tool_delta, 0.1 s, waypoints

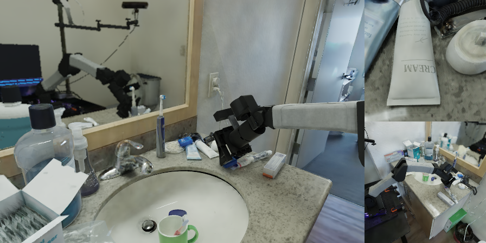R 173 381 674, -33 72 61, 84 -6 54, 52. Camera 396, 1 34 94, 100 -4 0

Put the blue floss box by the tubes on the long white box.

R547508463500510501495
